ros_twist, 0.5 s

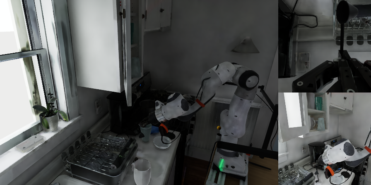R 503 344 265, 80 6 -60, -7 100 0, 3. Camera -2 1187 879, 47 -80 -37, -86 -51 0

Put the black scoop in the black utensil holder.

twist: {linear: {x: -0.001, y: 0.000, z: -0.001}, angular: {x: 0.00, y: -0.01, z: 0.00}}
gripper: {position: 0.000}
